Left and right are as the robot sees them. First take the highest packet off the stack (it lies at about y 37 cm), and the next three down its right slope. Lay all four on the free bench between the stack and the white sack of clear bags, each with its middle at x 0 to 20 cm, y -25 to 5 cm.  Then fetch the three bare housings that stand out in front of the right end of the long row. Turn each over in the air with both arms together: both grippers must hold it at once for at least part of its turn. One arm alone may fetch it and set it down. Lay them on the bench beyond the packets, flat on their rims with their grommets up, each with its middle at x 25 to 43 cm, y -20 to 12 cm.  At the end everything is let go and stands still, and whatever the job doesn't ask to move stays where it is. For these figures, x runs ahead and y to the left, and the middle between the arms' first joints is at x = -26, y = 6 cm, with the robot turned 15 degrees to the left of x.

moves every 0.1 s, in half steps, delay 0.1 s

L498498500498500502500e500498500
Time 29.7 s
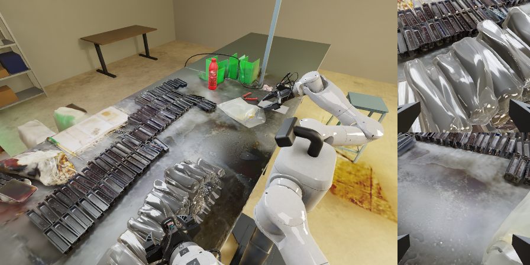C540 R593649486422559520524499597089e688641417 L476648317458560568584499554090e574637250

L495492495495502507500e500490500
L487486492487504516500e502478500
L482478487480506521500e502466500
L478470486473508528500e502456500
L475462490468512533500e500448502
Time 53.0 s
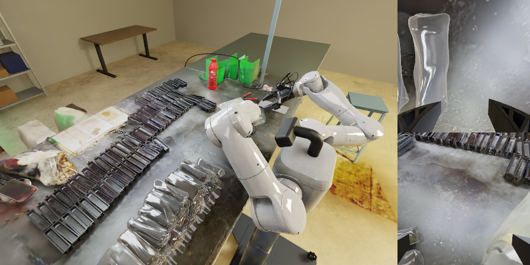C540 R593649486422559520524499597089e688641417 L541681443487594532402492483053e523584354

L310400391505444519500e496438365
L325394365506440513500e503444346
L353398346507440505500e511458335
L389410338510442500500e518478333
L429428341511448494500e521498337
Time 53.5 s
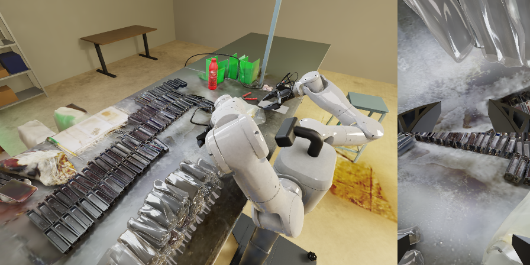C540 R593649486422559520524499597089e688641417 L502658408465591521424485437053e523574320

L465450356510456488500e521514351
L489468378511466486500e519526371
L505482405511476486500e517532395
L514492433508484487500e512530423
L511496463506490491500e506520456
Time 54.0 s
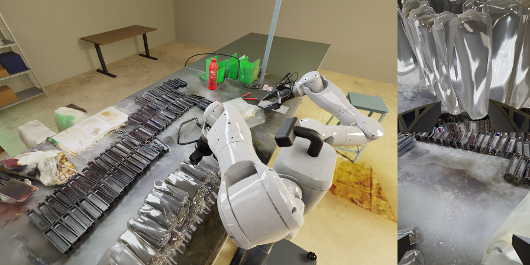C540 R593649486422559520524499597089e688641417 L500651380470594519443498418053e527577292

L504498487e503508482
L499500496
hold
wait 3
L496512501
L493522505
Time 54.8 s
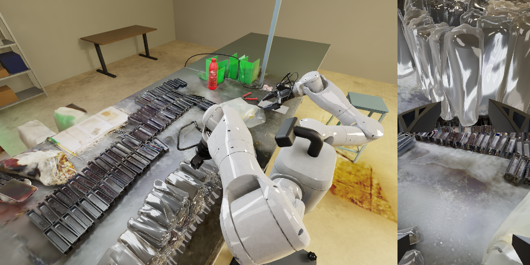C540 R593649486422559520524499597089e688641417 L500651378471594519445500417053e527579287

L493530505
L493530505
L493530505
L493530505
L493532505
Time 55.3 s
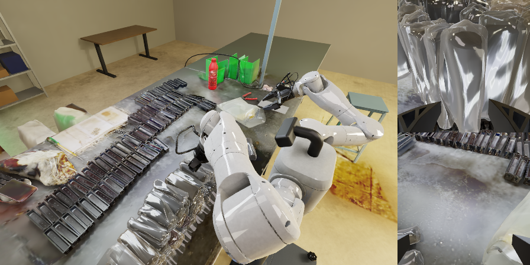C540 R593649486422559520524499597089e688641417 L497658380471594520445501417053e524580289

L493532505
L495528503
L495524503
L495518503
L498514502
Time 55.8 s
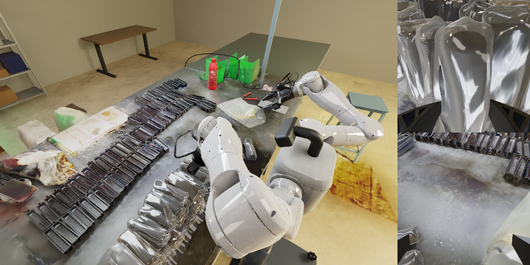C540 R593649486422559520524499597089e688641417 L496664381472594520445501417053e522580291

L498508500498500500460
L500504500498502500460
L500500500500500500460
L500500500500500500464
L500500500500500500464
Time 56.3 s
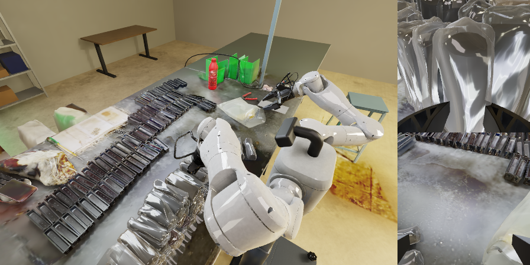C540 R593649486422559520524499597089e688641417 L496665381472594519445500417037e522580292

L500500500500500500464
L500488500
L500476500
L498468502
L495466503
L495476503
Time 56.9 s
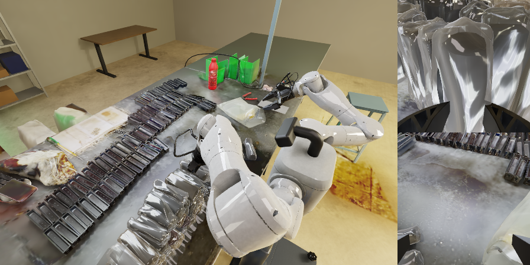C540 R593649486422559520524499597089e688641417 L496660380473594519445501417037e523580291

L495476503
L500472502
L499478504
L499478504
L500472502
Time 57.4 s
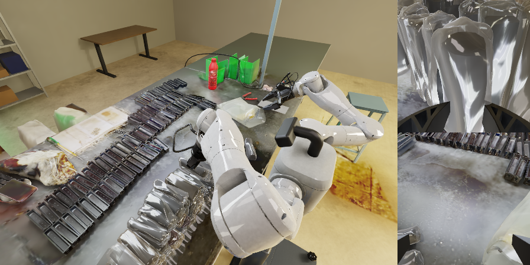C540 R593649486422559520524499597089e688641417 L496656380472594518445500417037e524579291

L500476502
L500490502
hold
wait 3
L498498510500504502490e498496510
L490502535499510508490e494486533
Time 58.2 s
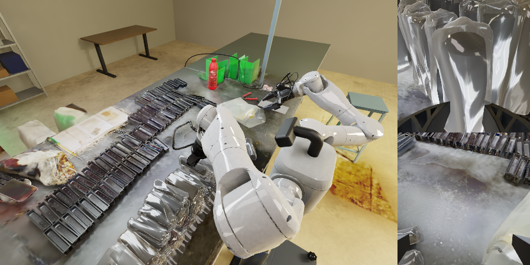C540 R593649486422559520524499597089e688641417 L496653381472594519444500417037e525578294

L481510570498518514490e487476571
L485526605493528515490e479474606
L504544637492538513490e473482637
L536570661490550508490e471498659
L577596672491562504490e474518670
